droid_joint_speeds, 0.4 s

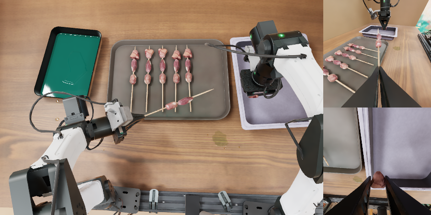R joints 15 115 92 -72 -1 4, 347 -157 97, -8 0 -100, 19 -98 -2, 30. L joints 21 78 22 -17 69 72, 235 170 103, 42 -84 -33, -89 -45 1, 3. Camera 32 53 880, 29 7 -95, 11 -99 -4

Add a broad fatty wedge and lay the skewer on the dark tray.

[0.15, 0.02, 0.11, -0.04, 0.06, -1.80, 0.72, 0.00, 0.00, 0.00, 0.00, 0.00, 0.00, 1.00]
